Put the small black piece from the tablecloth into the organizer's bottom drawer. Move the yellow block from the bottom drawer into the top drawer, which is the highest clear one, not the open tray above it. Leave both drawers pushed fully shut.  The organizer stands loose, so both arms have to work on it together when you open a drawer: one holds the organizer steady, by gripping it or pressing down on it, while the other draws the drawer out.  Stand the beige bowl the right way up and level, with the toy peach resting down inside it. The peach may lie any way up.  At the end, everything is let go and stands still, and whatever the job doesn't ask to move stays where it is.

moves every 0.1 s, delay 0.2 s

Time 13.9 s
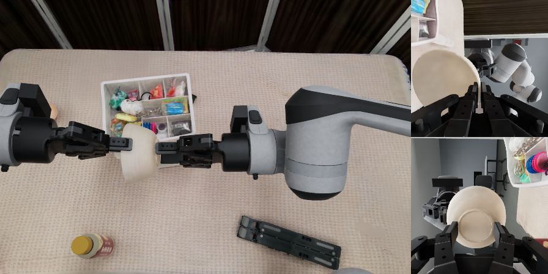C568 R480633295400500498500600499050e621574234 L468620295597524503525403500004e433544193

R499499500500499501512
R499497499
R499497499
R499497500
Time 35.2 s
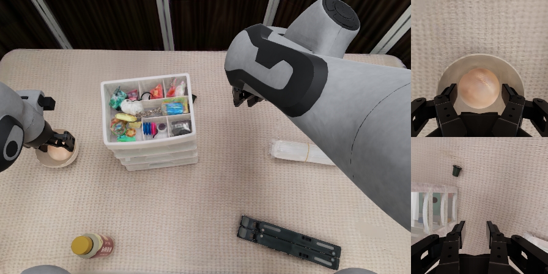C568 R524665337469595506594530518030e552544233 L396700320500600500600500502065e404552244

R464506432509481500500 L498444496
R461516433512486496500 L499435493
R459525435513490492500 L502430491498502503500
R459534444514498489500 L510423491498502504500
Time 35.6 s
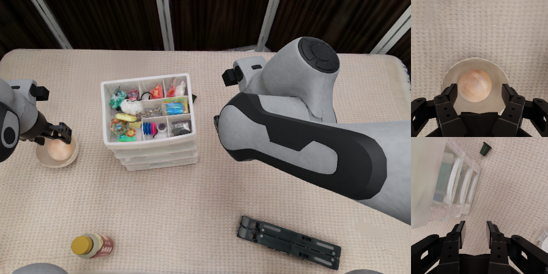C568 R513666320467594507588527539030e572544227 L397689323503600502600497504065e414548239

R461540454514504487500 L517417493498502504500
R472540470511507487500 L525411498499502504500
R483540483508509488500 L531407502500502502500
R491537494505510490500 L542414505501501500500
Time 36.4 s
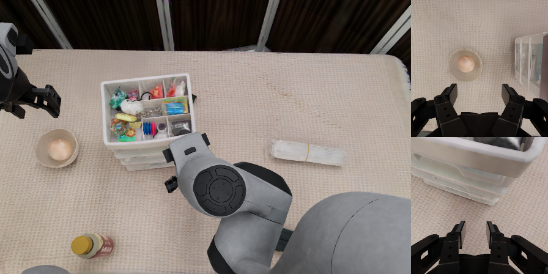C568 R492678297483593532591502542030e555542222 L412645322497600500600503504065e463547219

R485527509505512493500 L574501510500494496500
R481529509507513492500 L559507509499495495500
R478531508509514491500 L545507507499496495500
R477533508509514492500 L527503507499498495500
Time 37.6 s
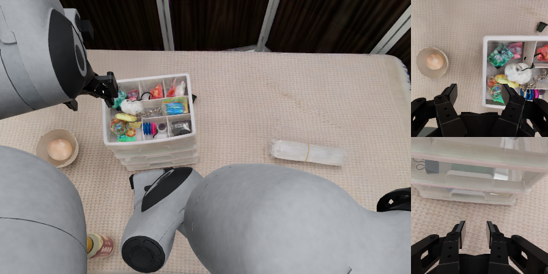C568 R476694294498585553598493516030e535548237 L441642326497600501599503513065e471551212

R490531515505503506500
R494525514504503504500
R497520512503502501500
R499515512503502499500
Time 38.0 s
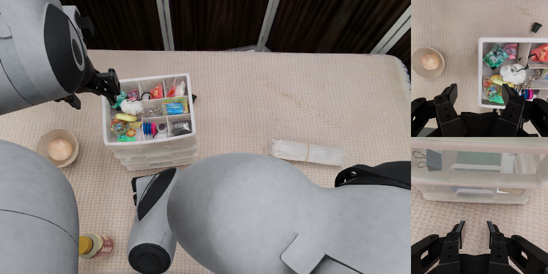C568 R473699295493583556599499515030e530552241 L442642326500600500599500513065e470550213

R500512512503502499500
R500511511503502498500
R501511511503502498500
R501511508502502498500
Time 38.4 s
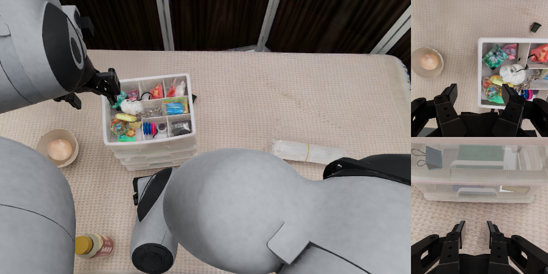C568 R472701296490582556599502514030e528553243 L442642326501600500599499513065e469550213

R500509505
R500506503
R501502502
R501499502
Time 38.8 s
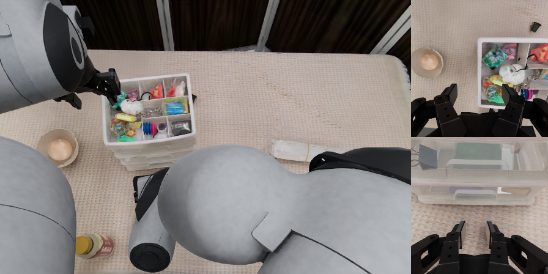C568 R472704298493581558599500513030e526555245 L442642326501600500599499513065e469550213

R501497501
R501497500
R501497499
R501497498
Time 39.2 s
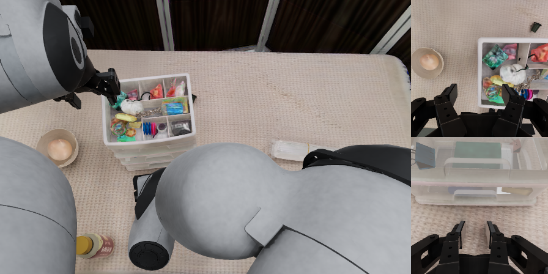C568 R472705298493581558599500512030e525556246 L442642326501600500599499513065e470550213

R501497498
R501497499
R501497499
R502497499
R502498499
R502499498
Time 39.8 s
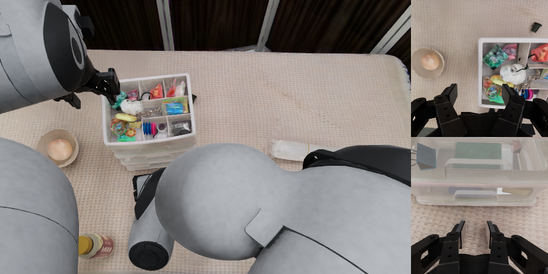C568 R471705298493581558599500512030e525555245 L442642326500600500599500513065e470550213

R502500498
R502500497
R502500498
hold
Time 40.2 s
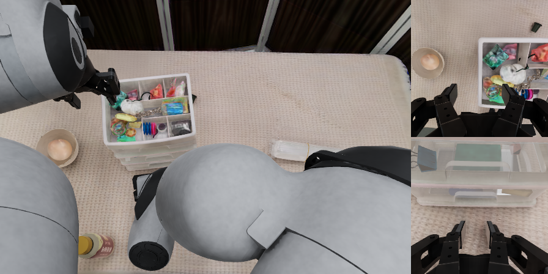C568 R471704299493581559599500512030e526555245 L442642326500600500599500513065e470550213

hold
hold
hold
R498502508 L500507500500501500460
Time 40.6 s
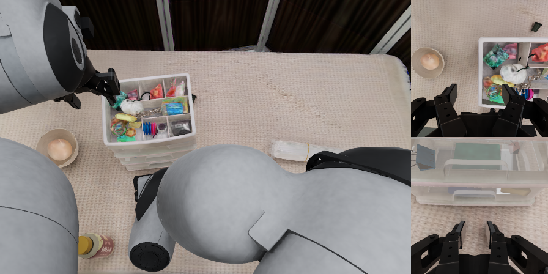C568 R472704298493581559599500512030e526555245 L442642326500600500599500513065e470550213

R497504516 L500514501500501500460
R496504521 L500521501501501500463
R493505523 L500525504501500500473
R492507523 L501526505501500500483
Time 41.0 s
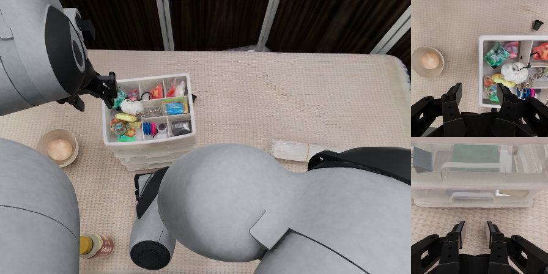C568 R473704300494581559599500511030e526555245 L442643325500600499599500512047e470550213

R492509522 L502525506501500499493
R492510521 L502524506
R493511521 L503523506
R493511516 L503516506502499498500
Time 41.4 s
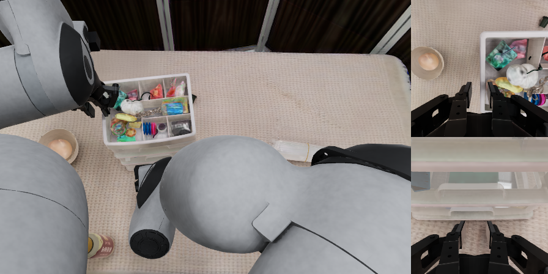C568 R472703305494580560599500510030e526555246 L441650325498600498599502511024e470550215

R494511512 L503510506502499498500
R494511508 L504505507502499498500
R495510506 L504503507502499498500
R495509506 L504502507
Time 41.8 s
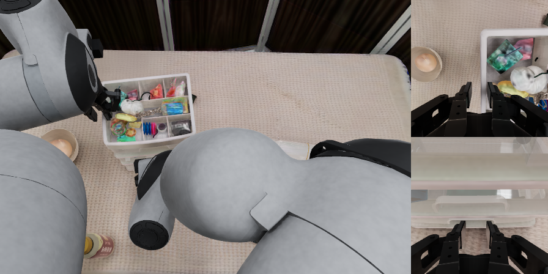C568 R472703308494580559599500510030e526556248 L441654325498600498599502511024e468549217

R495509506 L504502506
R495509506 L504502505
R497507504 L503502504
R497504502 L502501502
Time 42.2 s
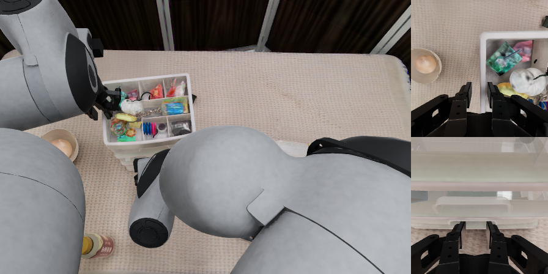C568 R471704309493581559599500511030e525557249 L441655326499600499599501511024e468549217

R498501500
R498499500
R499498500
R499497500
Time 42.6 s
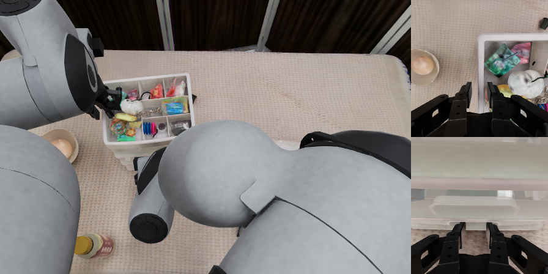C568 R470706309493581558599500512030e524559250 L442655326500600500599500511024e467548218

R500497500
R500497500501500500528 L500499500500500500476
R500498500501500500528 L500499500500500500476
R501498500501500500524 L500499500500500500479
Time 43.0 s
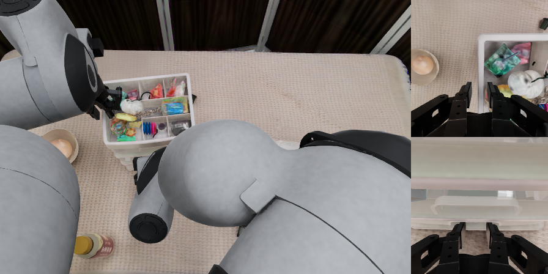C568 R470706309493581558599500512032e524559251 L442655326500600500599500512023e467548218

R502498501501500500515 L500499500500500500489
R500498500501500500505 L502499500500500500495
R499496501 L501499499500500500495
R499496501 L501499499500500500495
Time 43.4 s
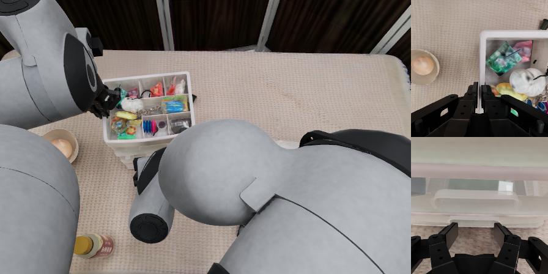C568 R470706309493581558599500513053e524559251 L441655327500600500599500512005e467548218

R499496500
R499496500
R499496500
R499496500
R500497492
R501498483
R503499469501501500505
R505499456500500500505
R506499445500500500505
R507499438
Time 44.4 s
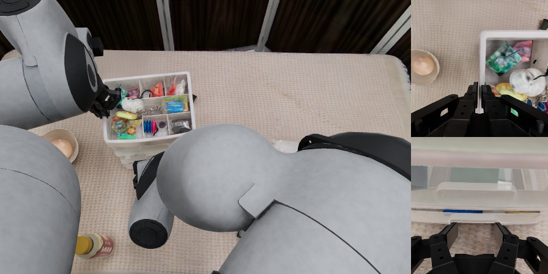C568 R471706306493581559599499512053e524558249 L442655327500600500599500512005e467548218

R508500436
R508500435
R507500443
R506500451
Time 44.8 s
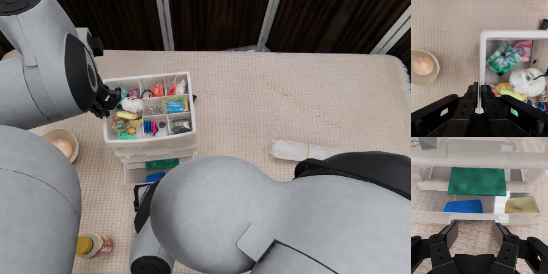C568 R472706291493580559599500512053e524555243 L442655327500600500599500512005e467548218

R504500467
R503500480
R502500489
R501500494
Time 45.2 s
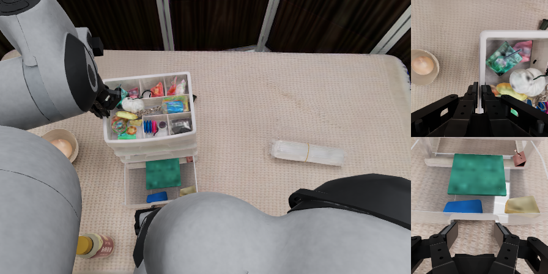C568 R474706279493580559599500512053e524553238 L442655327500600500599500512005e467549218

R501500494
R501500494
R501500494
R501500496
R501500498
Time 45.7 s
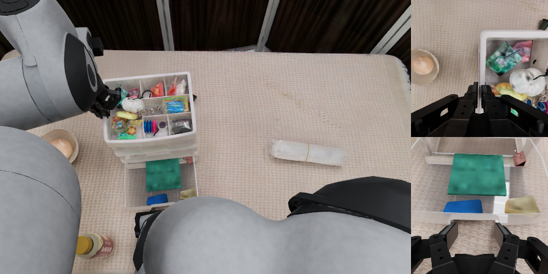C568 R474706278493581559599500512053e525552237 L442655327500600500599500512005e467549217

hold
hold
hold
R500500499499500500492
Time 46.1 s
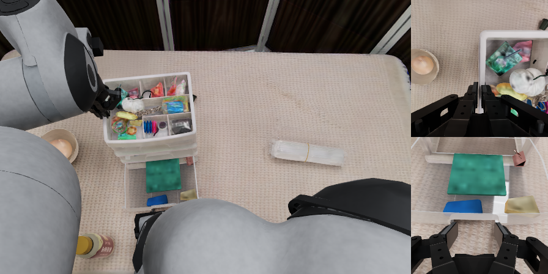C568 R474706277493581559599500512053e525552237 L442655326500600500599500512005e467549217

R500500499499500500492
R500500499500500500493
R502502500
R503503501
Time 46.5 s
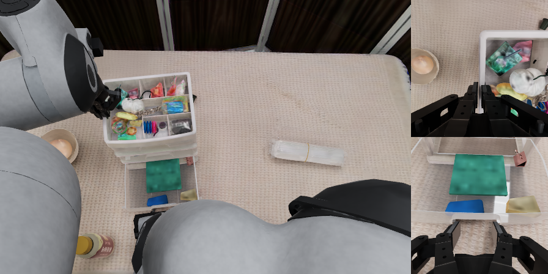C568 R474706277493581559599500512045e525552236 L442655326500600500599500512005e467549217

R503503501
R503503501
R503503501
R503503501
R502503501
R503502492498500500500
R504501483497500500500
R505495481494500500500
R505488480492500500500
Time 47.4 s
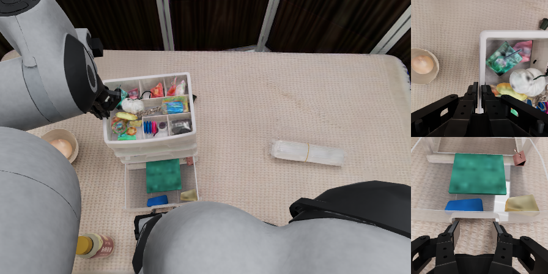C568 R474706276493581558599499513046e525552236 L442655326500600500599500512005e467549217

R505477489490500500500
R507468498488500500500
R509464505487500500500
R511462509487500500500
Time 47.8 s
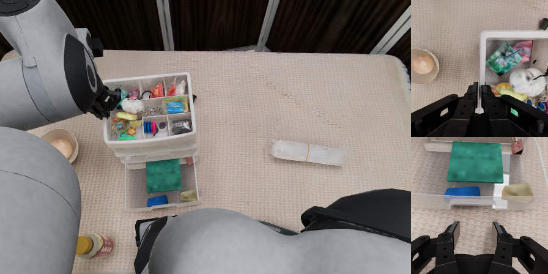C568 R476705271495585552599499512046e528550234 L442655326500600500599500512005e467549217

R510469509489499500500
R508477507491499501500
R507483506493499501500
R506488505493499501500
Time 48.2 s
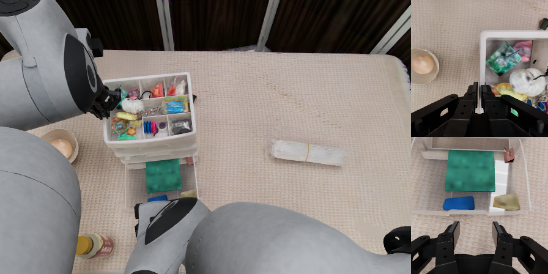C568 R478696274497591542599498511046e537546230 L442655326500600500599500512005e467549217

R505489506493499501500
R504489507493499501500
R503488508493499502500
R503488508493499502500
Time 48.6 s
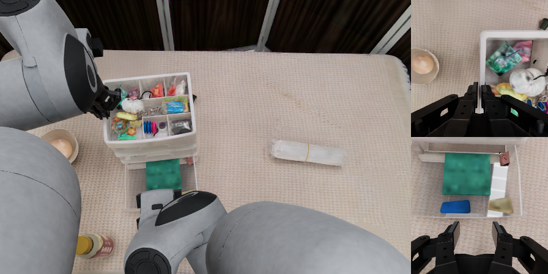C568 R479693276498593537599498511046e541545228 L442655326500600500599500512005e467549217

R503490510494499502500
R503493512494499502500
R502495514494499502500
R502497516494499502500
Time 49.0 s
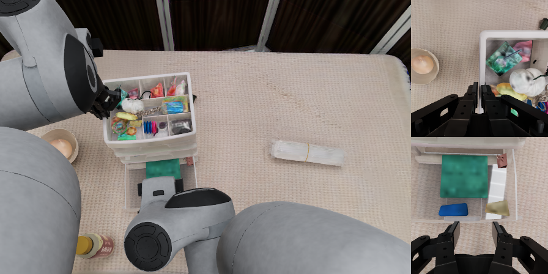C568 R481690279499596530599498511046e543544227 L442655326500600500599500512005e467549217

R501498517494498502500
R500498518494498502500
R498500520494499502500
R497502523494499501500
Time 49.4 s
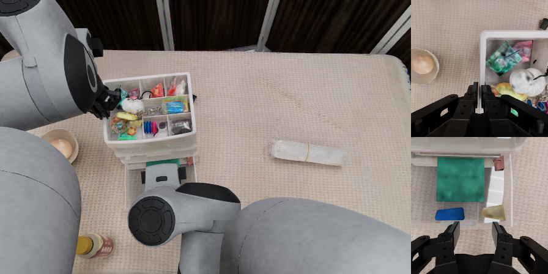C568 R482690282499597523599498511046e544544227 L442655326500600500599500512005e467549217

R496503520496499501500
R495503516
R495504512
R495503509
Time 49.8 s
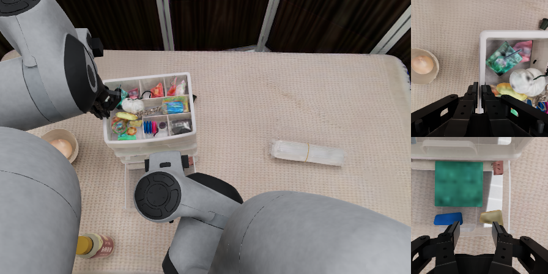C568 R483690286498598518599500512046e543544228 L442655326500600500599500512005e467549217

R495502508
R495501508
R496501508
R498501506
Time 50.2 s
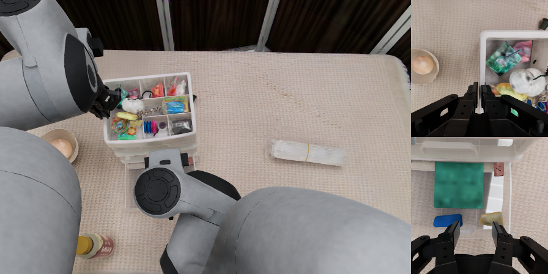C568 R482690286498599517599500512046e542544229 L442655326500600500599500512005e467549217

R499501503
hold
hold
hold
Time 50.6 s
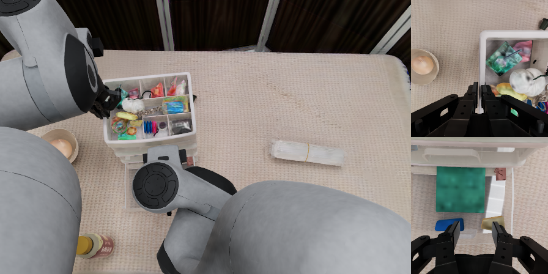C568 R481690288498599517599500512046e541545230 L442655326500600500599500512005e467549217

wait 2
R501511499500500500509
R501523499500500500509
R501533499501500500506
R499539500
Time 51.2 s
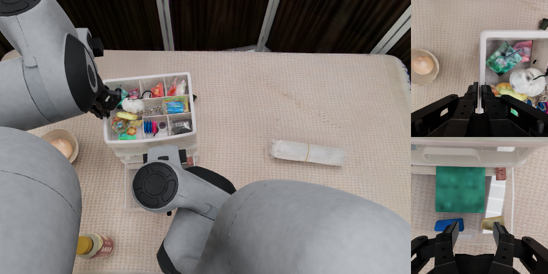C568 R482691288498599517599499512052e541545231 L442655326500600500599500512005e467549217

R496537499
R494533499
R492521500
R493513500
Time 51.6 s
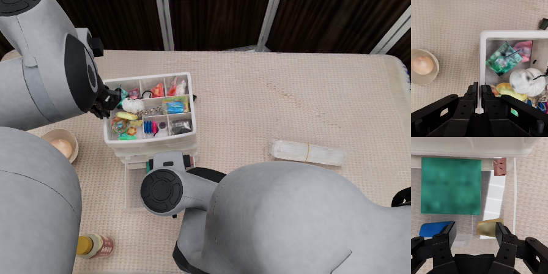C568 R484700288499599517599498513055e535548237 L442655326500600500599500512005e467549217

R495508498
R496508496
R491508495
R485508495
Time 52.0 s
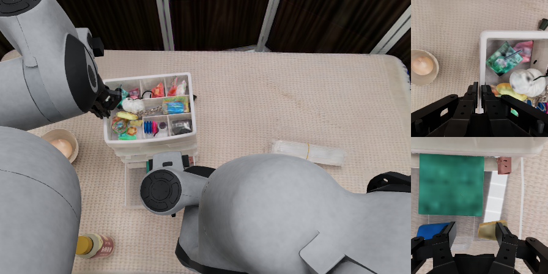C568 R483703289499598518599498513055e532550240 L442655326500600501599500512005e467548217

R480508495
R476508495
R476508495
R476508495
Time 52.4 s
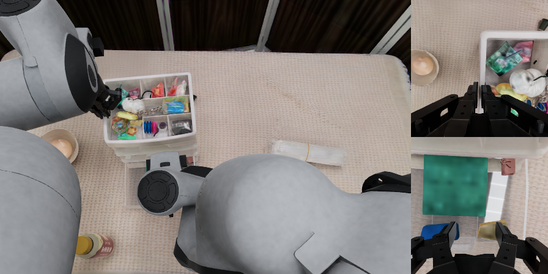C568 R481703290499598519599499513055e531551240 L442655327500600501599500512005e467548218

R482508494
R488508494
R492508494
R495508493
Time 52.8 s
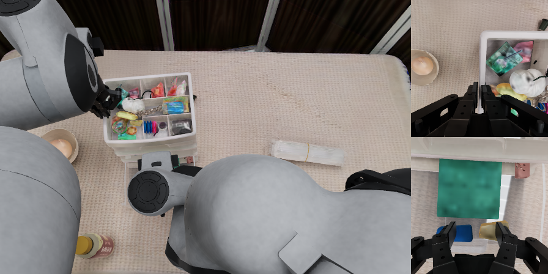C568 R476703290497598519599500514055e530551240 L442655327500600501599500512005e467548218

R496501493
R497494493
R507491492
R517489492
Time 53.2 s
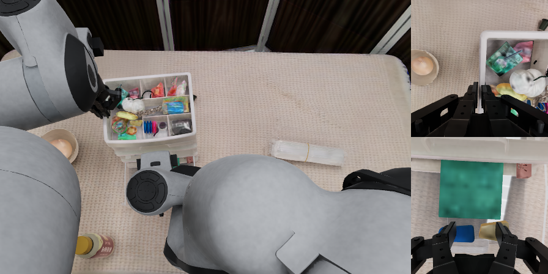C568 R475703290497598519599500513055e529551240 L442655327500600501599500512005e467548218

R525488492
R530488492
R525489492
R518489493
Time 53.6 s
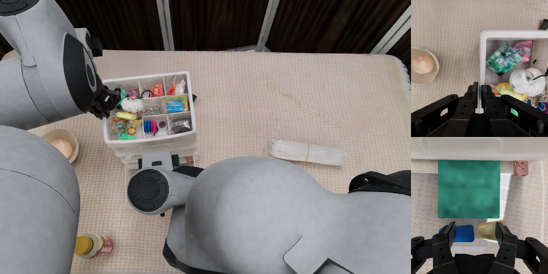C568 R476702290498598518599500512055e530551240 L442655326501600500599499513005e467548218

R511489494
R507490495
R506491495
R506491496
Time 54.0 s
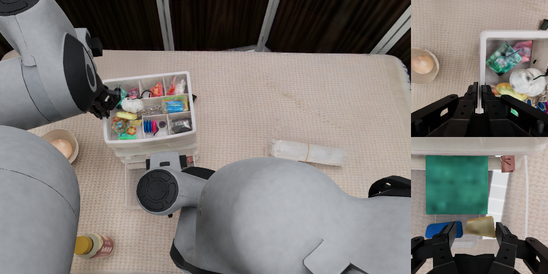C568 R481701289499598517599499512055e533550239 L442655326501600500599499513005e467548218

R506492496
R505494497
R503496498
hold
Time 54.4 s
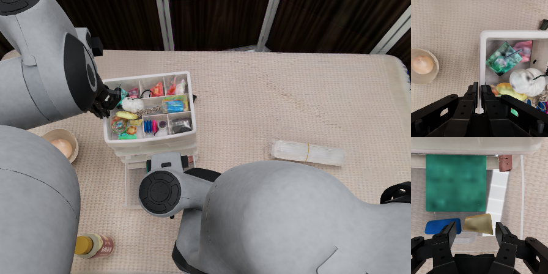C568 R482700288498598518599500512055e534549237 L442655327500600500599500513005e467548218

hold
R499502501
R499502501
R499502501
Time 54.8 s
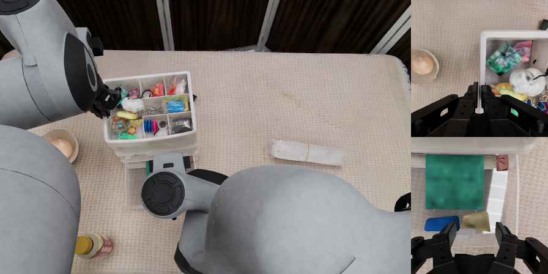C568 R483699288498598518599500512055e536548236 L442655327500600500599500513005e467548218

R499502501
R498502501
R498502501
R498502501
R498502501
R498502501
R498502501
R498502501
R498501501
hold
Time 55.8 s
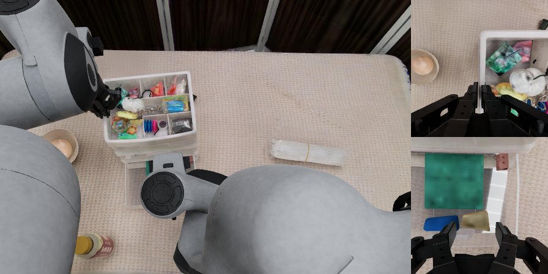C568 R483699287498598518599500512055e536548236 L442655327500600500599500512005e467548218

hold
hold
hold
hold
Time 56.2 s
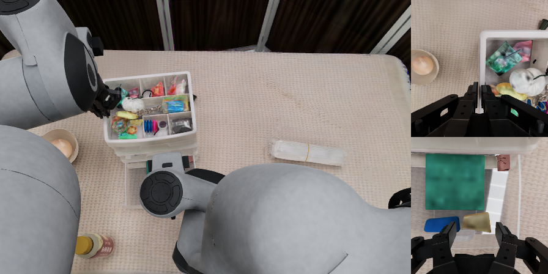C568 R483699288498598518599500512055e535548237 L442655327500600500599500512005e467548218

R500505503
R499511507
R499515507
R499518506
R498515505
R497510503
R496505502
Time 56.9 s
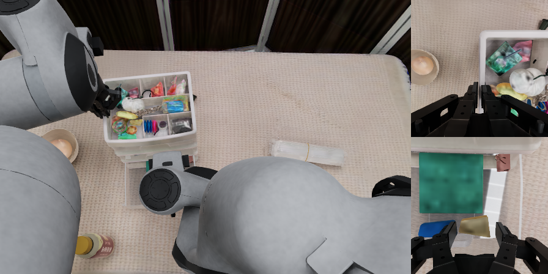C568 R483702289500599517599498512055e533550239 L442655327500600500599500512005e467548218

R498503501
R498503500
R498503500
R498503499
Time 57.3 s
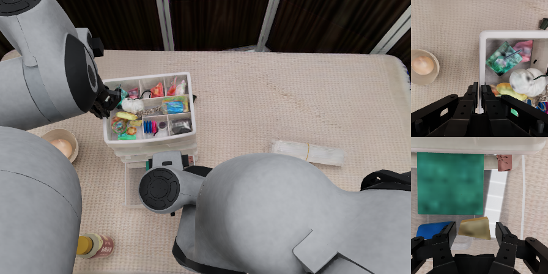C568 R483704290500599517599498512055e531551240 L442655326500600500599500511005e467549217

R499503499
R499502498
R500502498
R500501498
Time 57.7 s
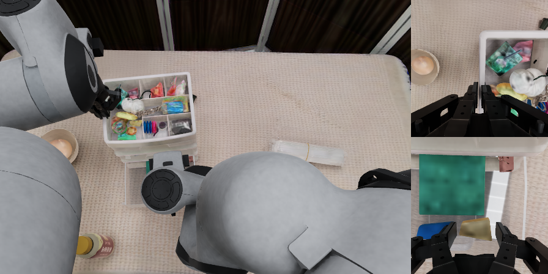C568 R482704290498598518599500512055e531551240 L442655326500600500599500511005e467549217

hold
hold
hold
hold
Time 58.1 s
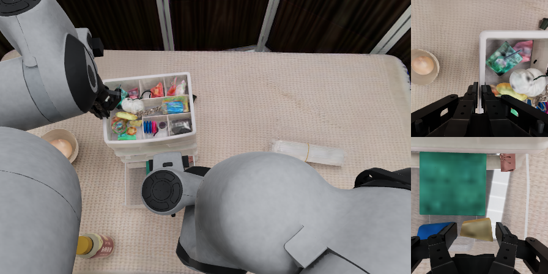C568 R482704290498598518599500512055e530551241 L442655326500600500599500511005e467549217

R501499500500500500460
R501499500500500500460
R502500500499500500460
R503501499499500499460
R504504497499500499460
